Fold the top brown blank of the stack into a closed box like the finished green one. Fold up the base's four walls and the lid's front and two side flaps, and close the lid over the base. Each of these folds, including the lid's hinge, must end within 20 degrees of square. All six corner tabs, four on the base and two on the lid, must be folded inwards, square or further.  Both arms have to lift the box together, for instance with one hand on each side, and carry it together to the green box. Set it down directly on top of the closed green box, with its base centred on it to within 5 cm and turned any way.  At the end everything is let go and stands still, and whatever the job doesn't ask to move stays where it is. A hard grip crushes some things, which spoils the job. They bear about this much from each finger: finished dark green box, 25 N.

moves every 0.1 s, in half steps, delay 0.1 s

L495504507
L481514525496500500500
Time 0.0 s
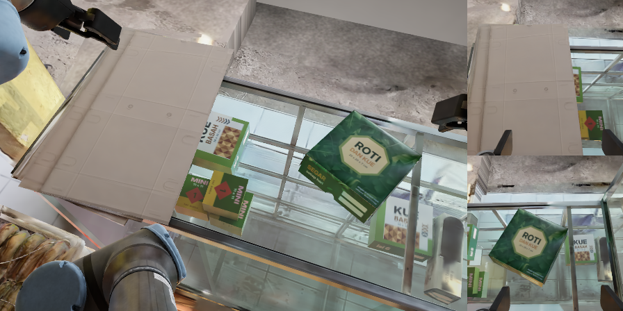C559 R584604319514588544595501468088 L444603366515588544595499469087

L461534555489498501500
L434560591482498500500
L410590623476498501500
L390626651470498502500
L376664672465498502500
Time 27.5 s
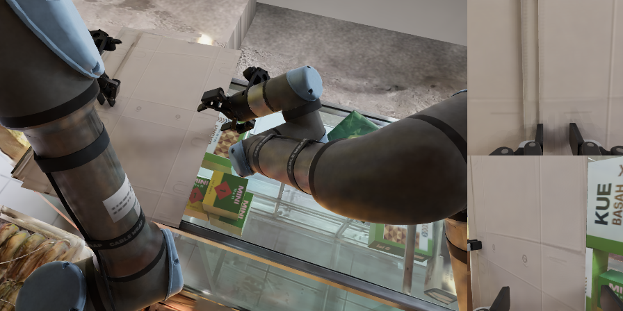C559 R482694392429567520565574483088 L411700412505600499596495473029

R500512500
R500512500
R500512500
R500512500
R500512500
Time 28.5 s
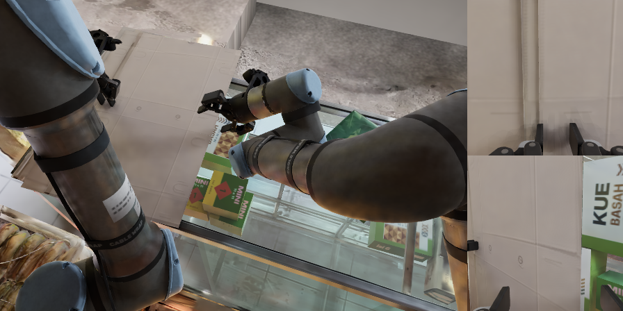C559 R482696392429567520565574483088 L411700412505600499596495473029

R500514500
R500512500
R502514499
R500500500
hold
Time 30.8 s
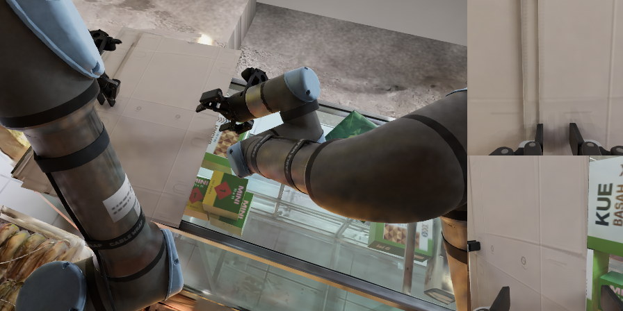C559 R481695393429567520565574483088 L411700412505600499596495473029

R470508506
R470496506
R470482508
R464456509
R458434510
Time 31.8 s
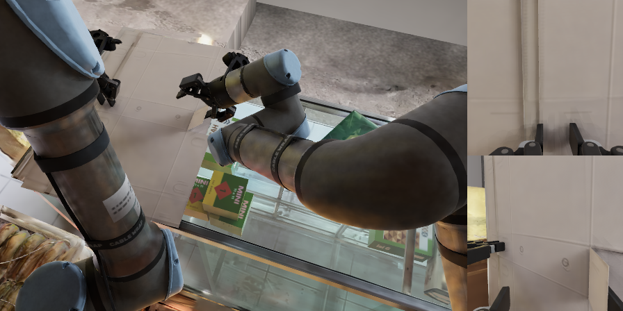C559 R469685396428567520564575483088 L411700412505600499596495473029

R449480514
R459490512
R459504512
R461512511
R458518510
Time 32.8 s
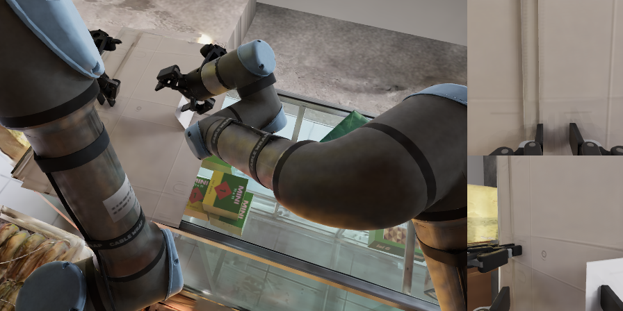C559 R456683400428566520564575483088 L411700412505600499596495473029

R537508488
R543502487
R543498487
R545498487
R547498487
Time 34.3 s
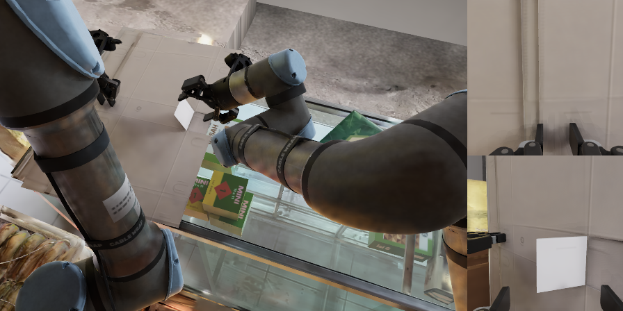C559 R471684392427566517564575485088 L411700412505600499596495473029

R496504448499484503500
R497504459501486502500
R497506459501486502500
R497506459501486502500
R497506454499486503500
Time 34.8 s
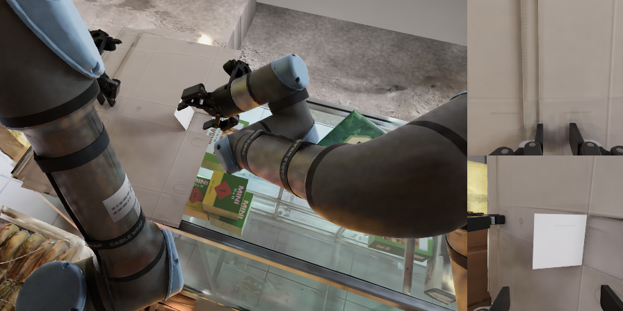C559 R471684385425565512564576490088 L411700412505600499596495473029

R495506451499486503500
R496506448499484503500
R496506448499484503500
R496506448499484503500
R497504459499488503500
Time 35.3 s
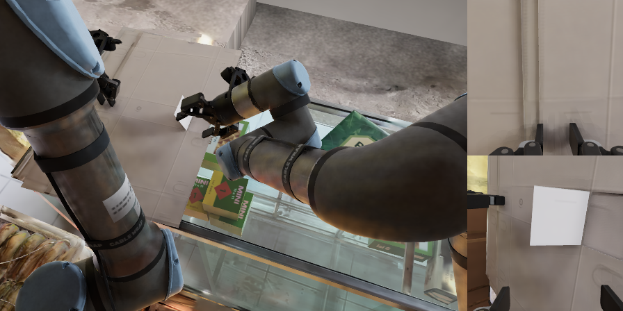C559 R470685378424564506564577494088 L411700412505600499596495473029

R497504459499488503500
R496504457499486503500
R497506454499486503500
R495506451499484503500
R496506448499484503500
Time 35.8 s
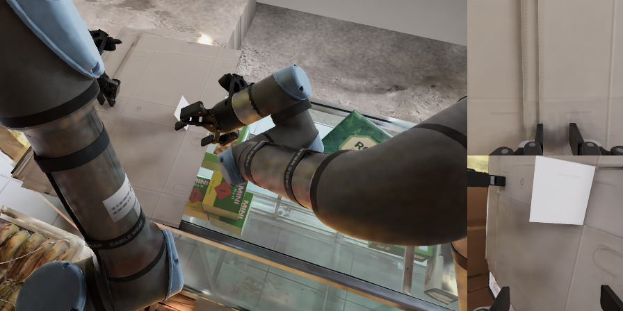C559 R470686372423563500563577498088 L411700412505600499596495473029

R496506448499484503500
R496506448499484503500
R497504459501486502500
R497504459501486502500
R496504457501486502500
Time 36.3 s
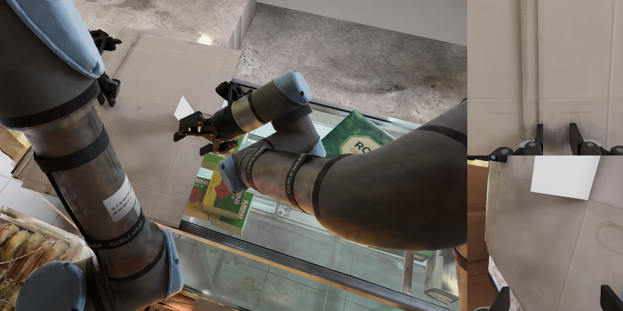C559 R469687364422562494562578503088 L411700412505600499596495473029

R497504454499486503500
R495506451499486503500
R497506450499484503500
R496506448499484503500
R496506448499484503500
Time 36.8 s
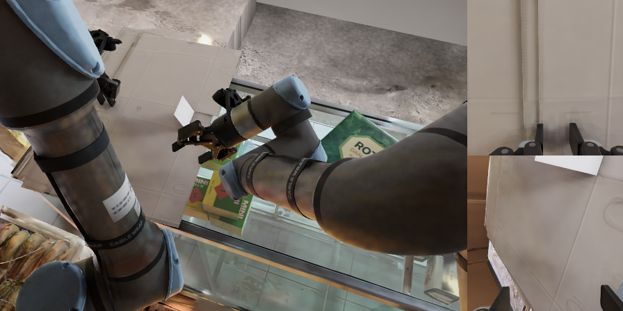C559 R469687358422561488561579508088 L411700412505600499596495473029

R497504459499488503500
R497504459499488503500
R496504457499486503500
R497506454499486503500
R497506450499484503500
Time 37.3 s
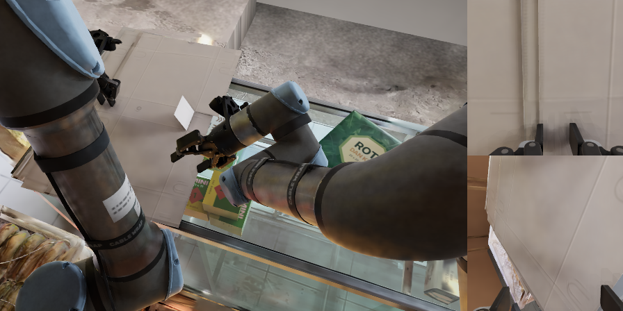C559 R469688351422560482559580512088 L411700412505600499596495473029

R497506450499484503500
R496506448499484503500
R496506448499484503500
R497504459499486503500
R499504458499486503500
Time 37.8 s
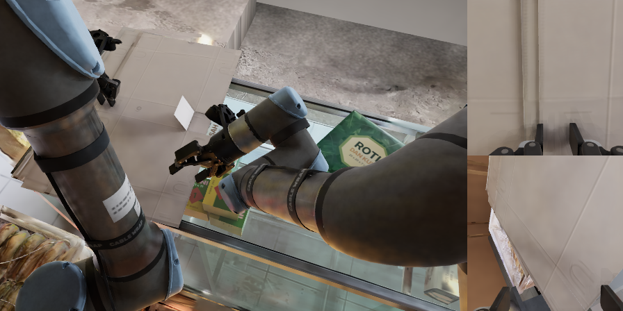C559 R468689344423559476557580516088 L411700412505600499596495473029

R499504458499486503500
R497504454499486503500
R498506452499486503500
R497506450499484503500
R497506450501484502500
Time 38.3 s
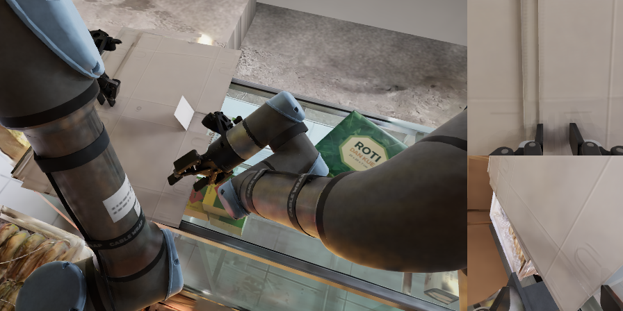C559 R468689338424558470555581520088 L411700412505600499596495473029

R497506450501484502500
R497504459501488502500
R498504461499488503500
R498504465499490503500
R498504465499490503500
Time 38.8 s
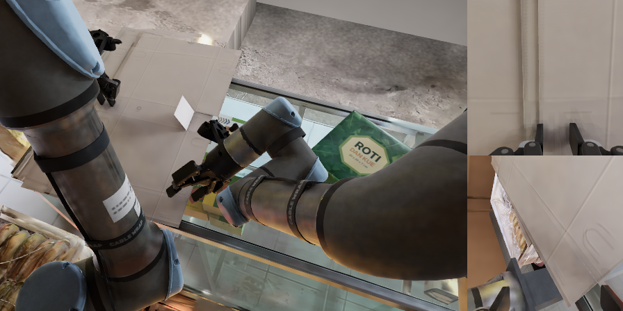C559 R468690331426558465552582524088 L411700412505600499596495473029

R497504468499490503500
R498504470499490503500
R497502472499492503500
R499502476501492502500
R500502478501494502500
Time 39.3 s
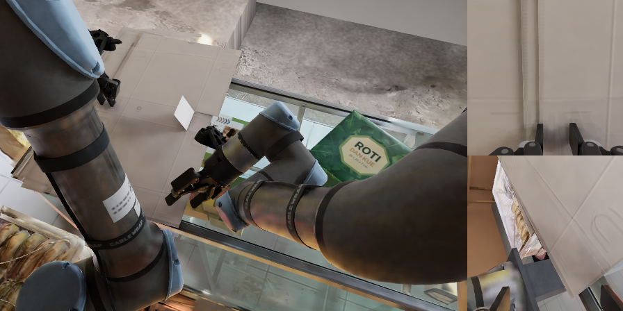C559 R467691327427557461550583526088 L411700412505600499596495473029

R499502480500494500500
R499502480
R500502482500494500500
R499502485
R499502485
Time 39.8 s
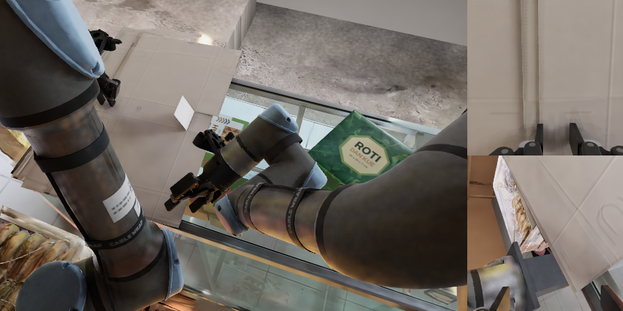C559 R467691324428556459549583528088 L411700412505600499596495473029

R500502487498496501500
R498502487
R499502489498496501500
R499500489
R499502489
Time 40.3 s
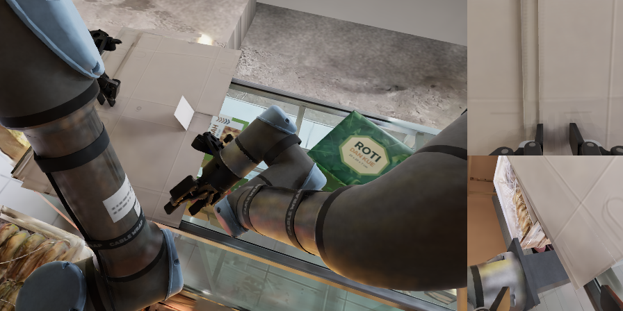C559 R467691322429556458548583529088 L411700412505600499596494473029

R499500489501496502500
R499500489
R499500489
R500502491
R500502491500496500500
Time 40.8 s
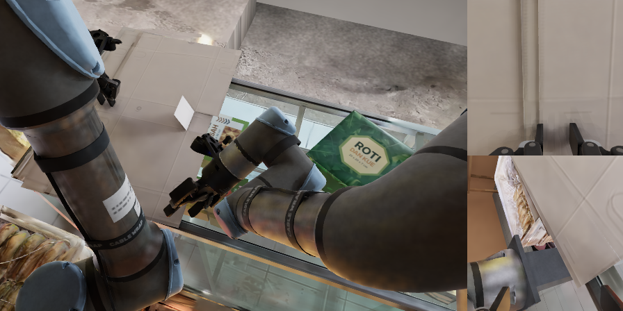C559 R467691321429556457547583529088 L411700412505600499596494473029

R500502491
R501500493
R499500494
hold
hold
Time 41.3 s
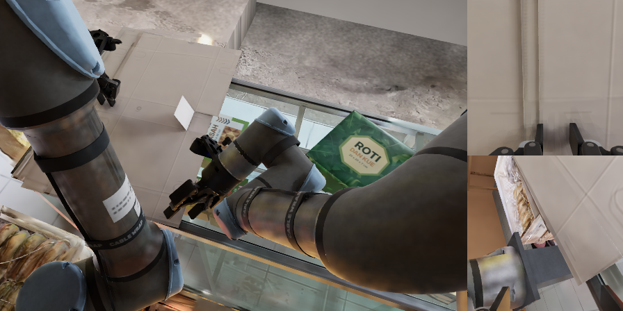C559 R467691320430556456547583530088 L411700412505600499596494473029

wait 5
R501506502
R501514502
R501520502
R499528503
R491524504
R483518506
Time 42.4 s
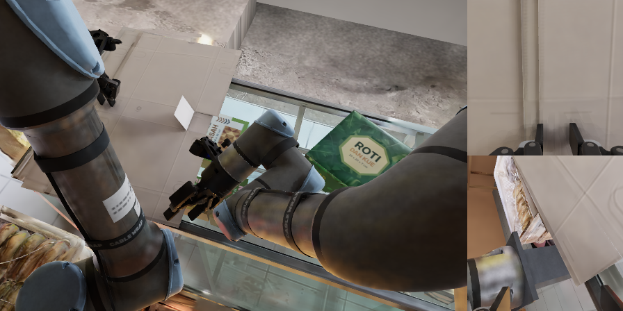C559 R467693319430556455547583530088 L411700412505600499596494473029

R475512508
R470508508
R469494509
R470480511
R463454512
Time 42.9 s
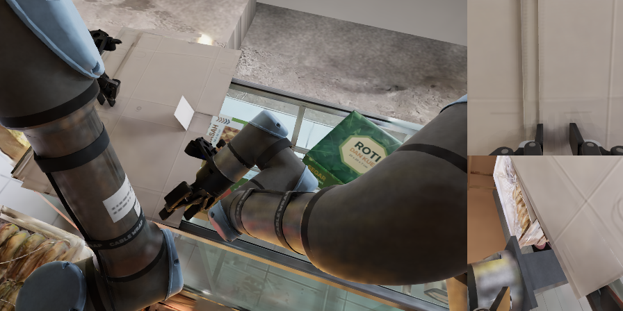C559 R463694320430556455547583530088 L411700412505600499596494473029

R458432514
R445420516
R436420519
R437438518
R440454519
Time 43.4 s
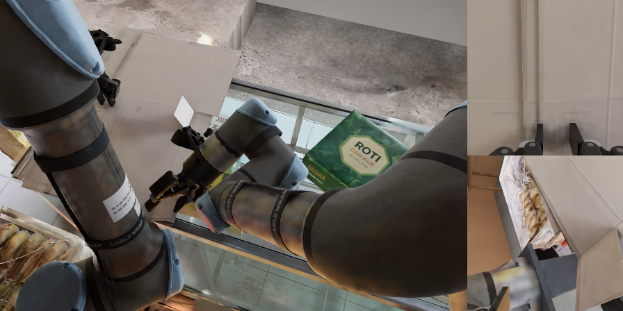C559 R456685322430556455547583530088 L411700412505600499596494473029

R445470516
R450480516
R460490513
R462500513
R462508513
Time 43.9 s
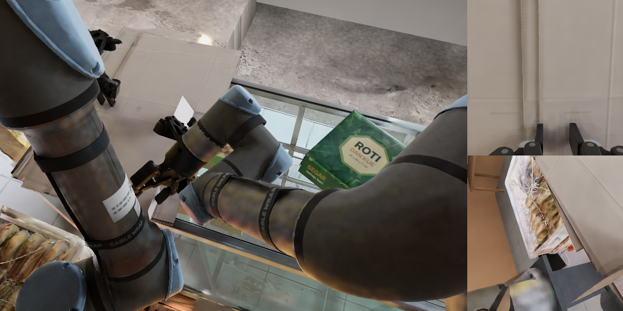C559 R448680324430556456547583530088 L411700412505600499596494473029

R459514512
R455518513
R462516513
R485512505
R507508501
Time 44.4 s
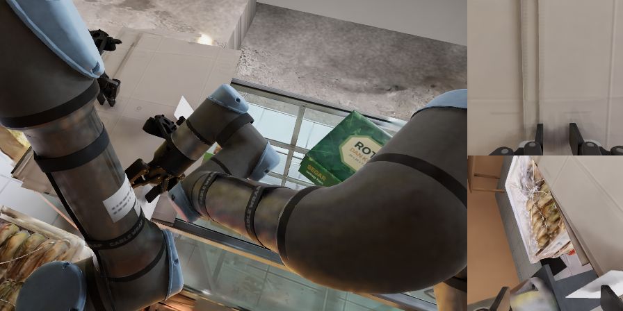C559 R443681326430556455547583530088 L411700412505600499596494473029

R524506495
R538506492
R545502491
R542500490
R544500489
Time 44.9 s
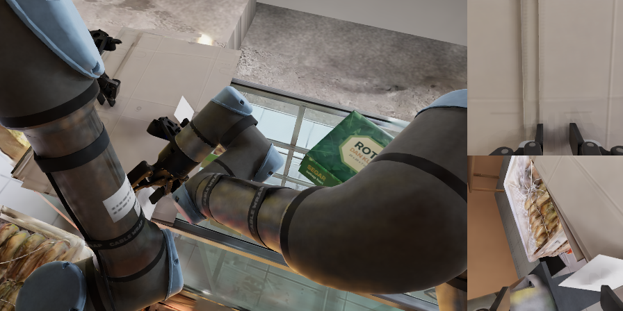C559 R446682325430556455547583530088 L411700412505600499596494473029

R544500489
R546500488
R548500489
R548498489
R546498488
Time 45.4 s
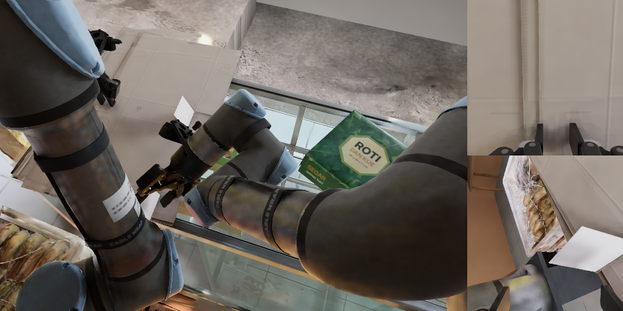C559 R452682323430556455547583530088 L411700412505600499596494473029

R538502504500506500500
R531504518499512498500
R525506532501516497500
R521506541501520497500
R521508546501522497500
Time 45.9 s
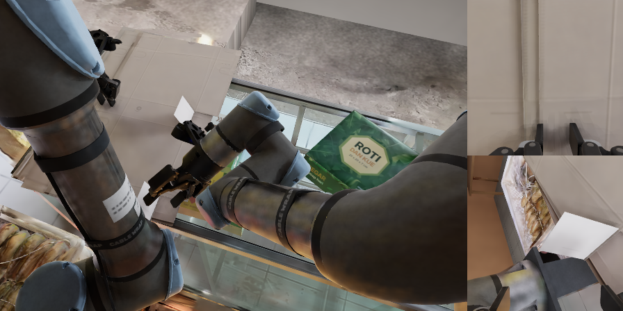C559 R458682324429556458548583528088 L411700412505600499596494473029

R520510548501522497500
R520512548500522496500
R520514548500522496500
R520514548500522496500
R518514549500522496500
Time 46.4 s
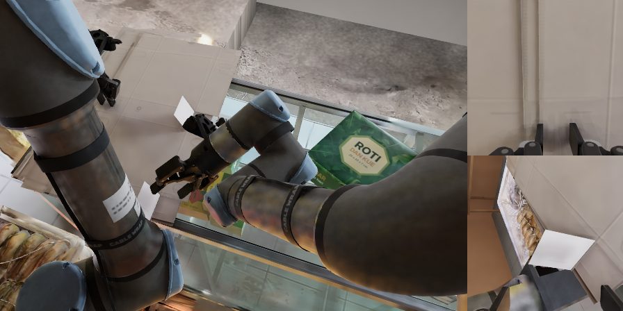C559 R460683331425557466552582523088 L411700412505600499596494473029

R518514549500524496500
R518514549500524496500
R520512548500524496500
R520512548500524496500
R520512548500522496500
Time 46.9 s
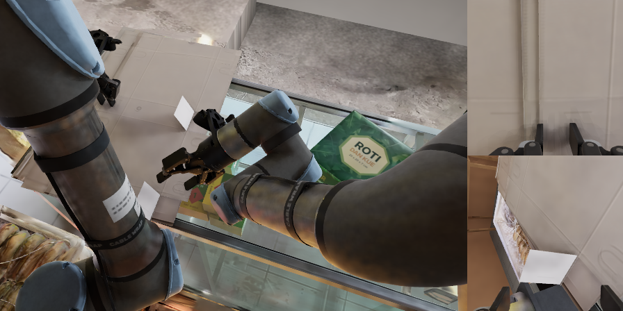C559 R463684338423559475556581517088 L411700412505600499596494473029

R521512550500522496500
R521514550500522496500
R519512551500522496500
R515510539501518497500
R513510540501518497500
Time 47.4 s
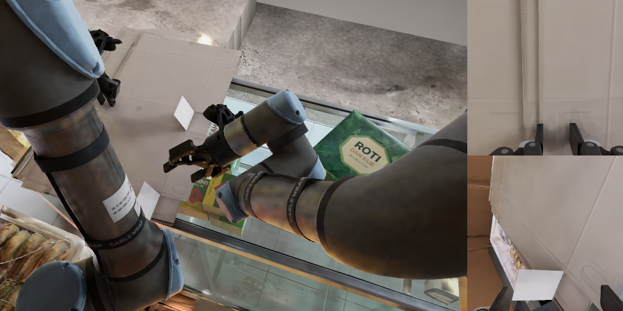C559 R466686345422561484560579511088 L411700412505600499596494473029

R515510539501518497500
R517512543500520496500
R519512546500522496500
R518512549500522496500
R518512549500522496500
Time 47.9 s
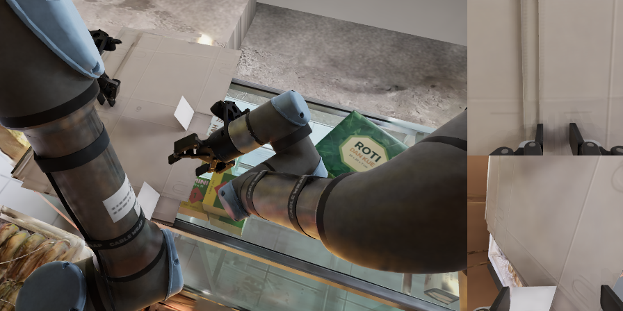C559 R468687351422562492562578505088 L411700412505600499596494473029

R518512549500522496500
R519512551501522497500
R519512551501524497500
R518510549501522497500
R519510546501522497500
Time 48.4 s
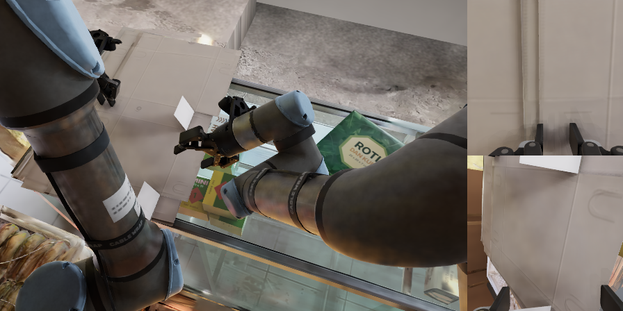C559 R471688358423563501563577498088 L411700412505600499596494473029

R517510543500520496500
R515510539500518496500
R513510536501516497500
R513508534501516497500
R513508531499514498500
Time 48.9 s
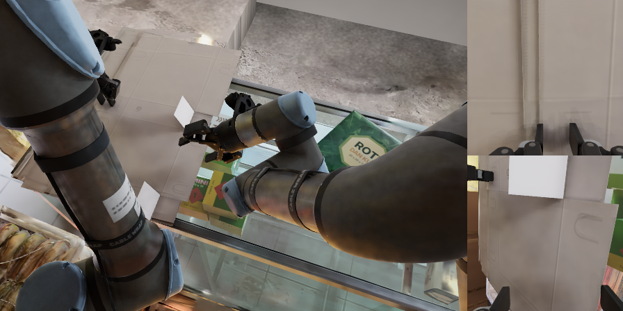C559 R473689364424565509564576492088 L411700412505600499596494473029

R512508528499512498500
R511508526499512498500
R510506524499510498500
R509506522501510497500
R508506521501508497500
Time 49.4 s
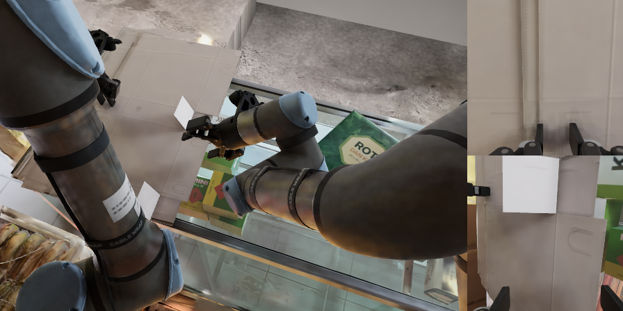C559 R474690367426565513564576488088 L411700412505600499596494473029

R507506519501508497500
R506506517500508500500
R505506515500506500500
R504506513500506500500
R504504513
